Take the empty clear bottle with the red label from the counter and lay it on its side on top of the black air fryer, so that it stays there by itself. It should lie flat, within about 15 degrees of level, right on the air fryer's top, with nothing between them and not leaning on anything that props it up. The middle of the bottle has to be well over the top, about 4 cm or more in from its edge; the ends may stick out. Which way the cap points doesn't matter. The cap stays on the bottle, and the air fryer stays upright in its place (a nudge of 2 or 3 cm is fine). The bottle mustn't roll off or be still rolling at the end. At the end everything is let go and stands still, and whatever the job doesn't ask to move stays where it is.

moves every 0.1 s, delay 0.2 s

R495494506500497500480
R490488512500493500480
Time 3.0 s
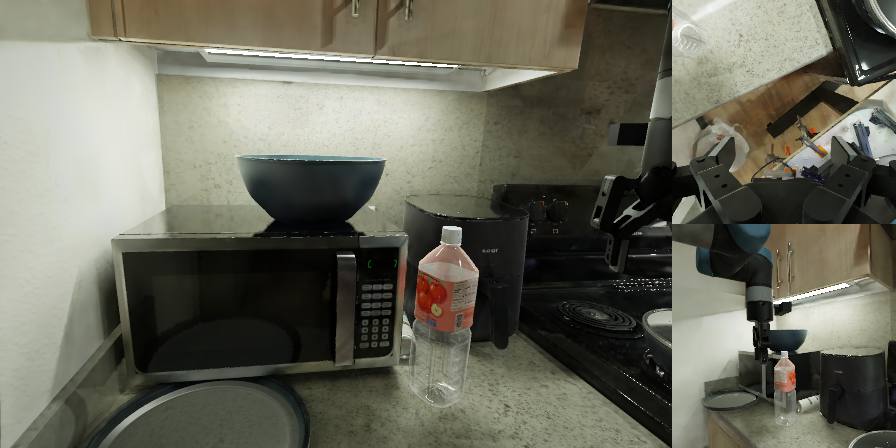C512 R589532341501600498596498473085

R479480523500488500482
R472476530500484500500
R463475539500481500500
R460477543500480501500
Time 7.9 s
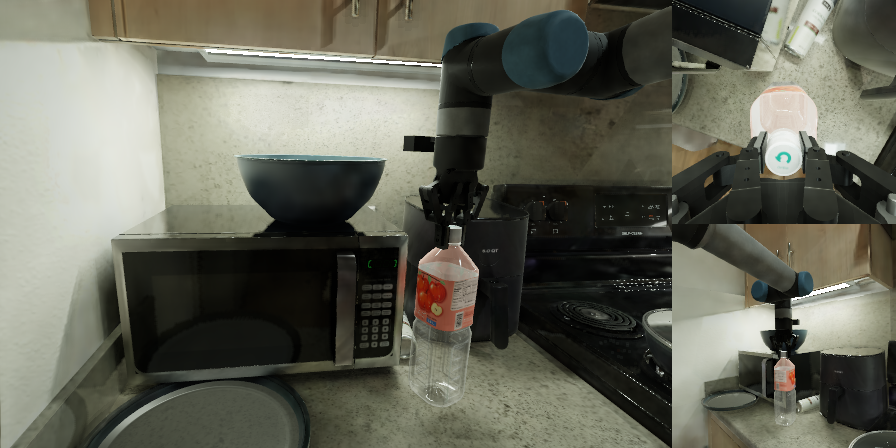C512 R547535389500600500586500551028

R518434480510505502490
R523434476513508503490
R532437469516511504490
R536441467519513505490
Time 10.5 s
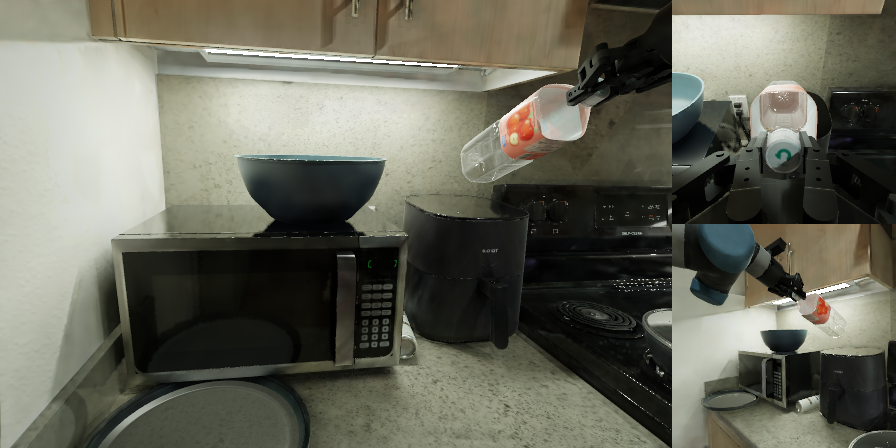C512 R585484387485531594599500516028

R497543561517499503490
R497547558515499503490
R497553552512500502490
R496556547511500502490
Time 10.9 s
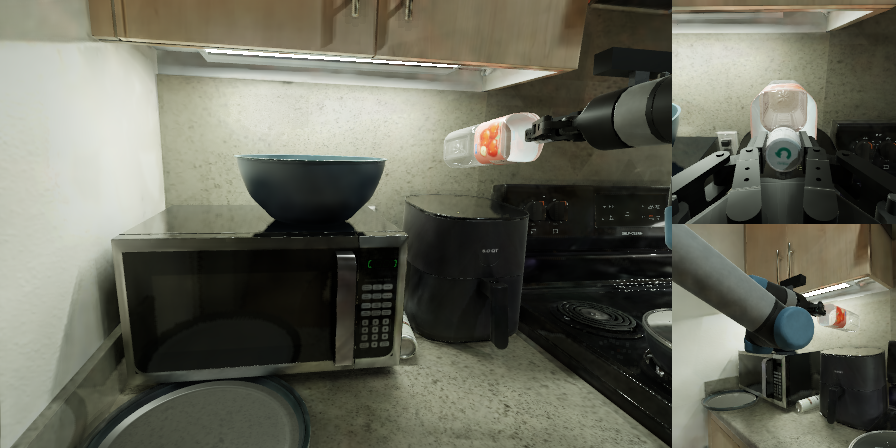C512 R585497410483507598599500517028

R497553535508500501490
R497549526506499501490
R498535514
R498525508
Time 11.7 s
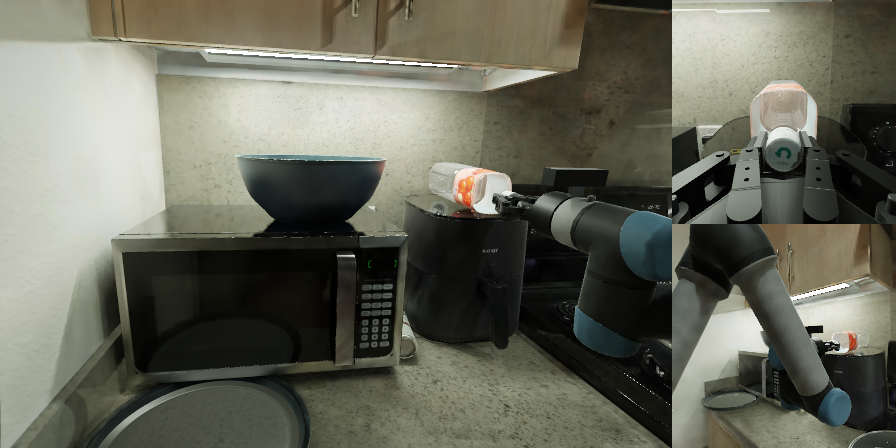C512 R584524426483495598598499517028

hold
hold
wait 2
R499500501500500500537
R500500501500500500537
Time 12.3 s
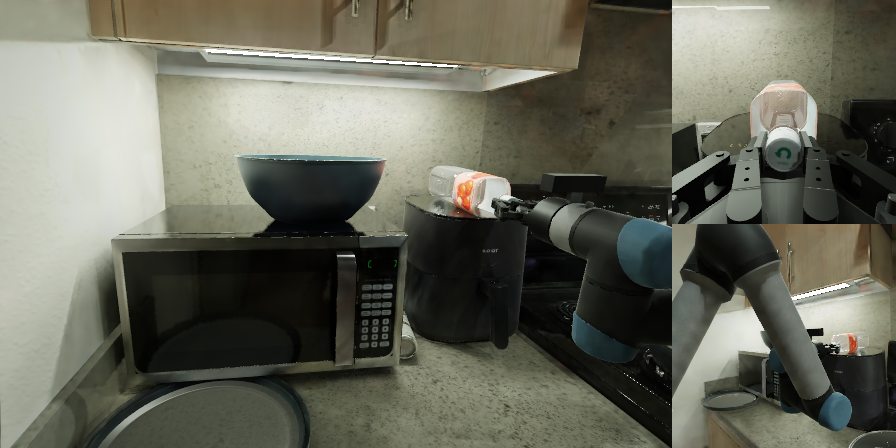C512 R584525426483495598598499517028

R500500501500500500537
R500501500500500500528
R500500500500500500515
hold
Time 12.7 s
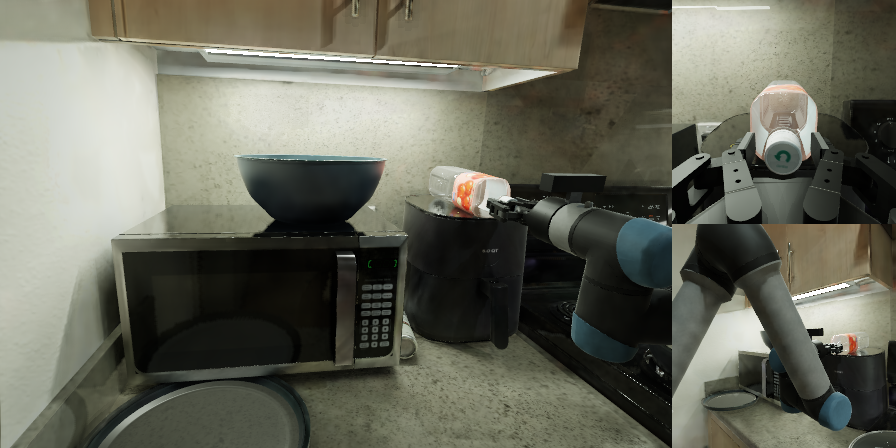C512 R584525426483495598598500517063

hold
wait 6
R502500489
R504500478
R507497461
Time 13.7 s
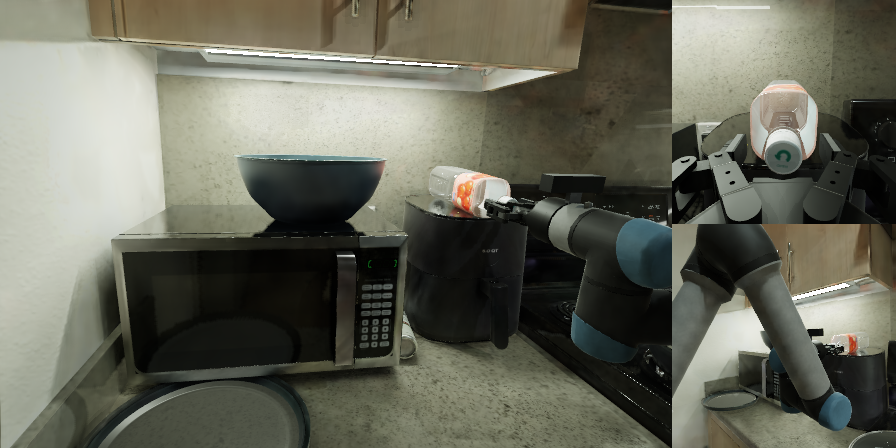C512 R584525425483495598598500517065

R509493451
R508489453
R506488462
R503492481
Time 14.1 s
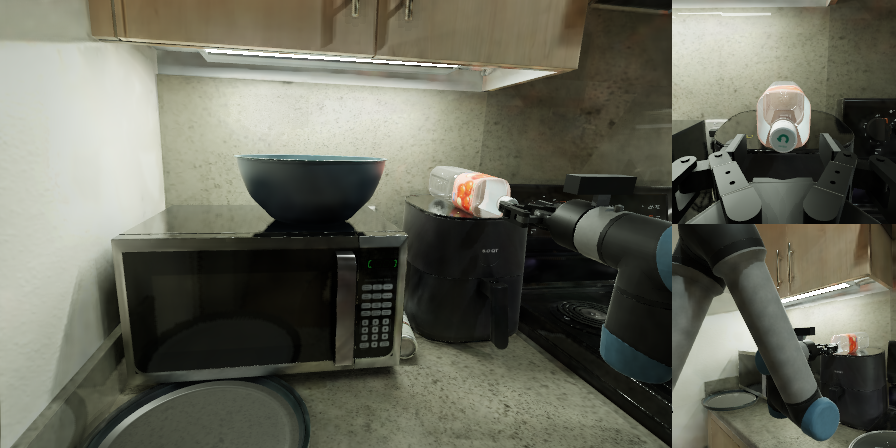C512 R586523410483495598598499517065

R502497491
hold
hold
hold
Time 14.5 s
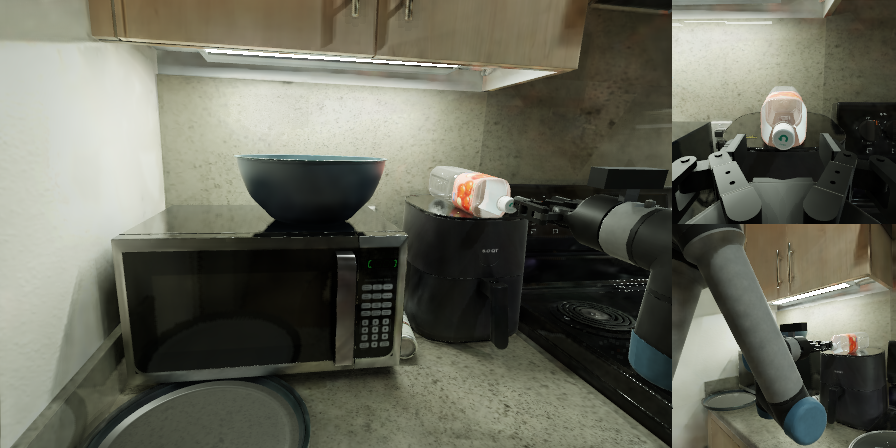C512 R587521405483494598598499517065

hold
hold
hold
hold
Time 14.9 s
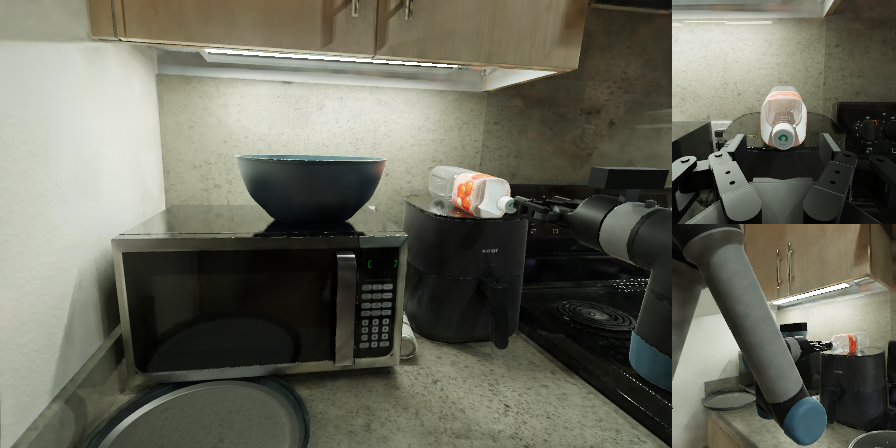C512 R587521405483494598598499517065

hold
hold
hold
hold
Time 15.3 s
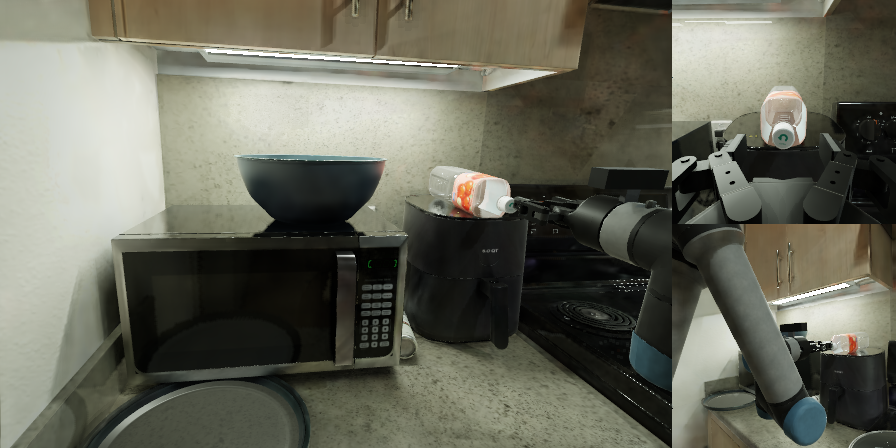C512 R587521405483495598598500517065

hold
hold
hold
hold
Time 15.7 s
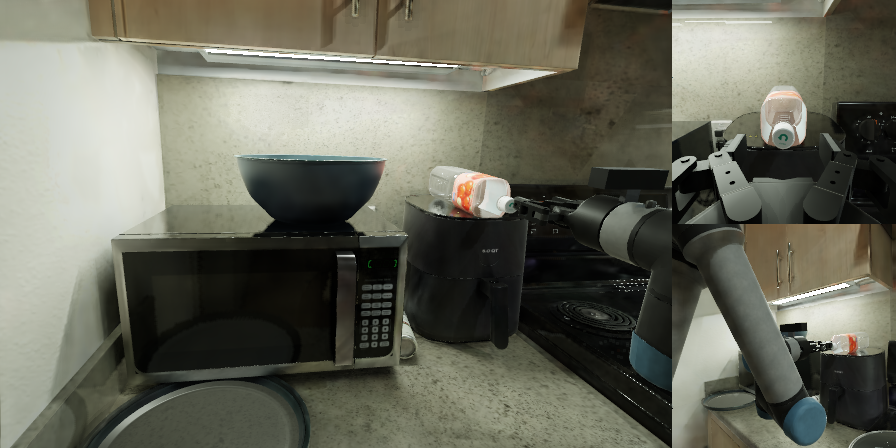C512 R587521405483495598598500517065

done
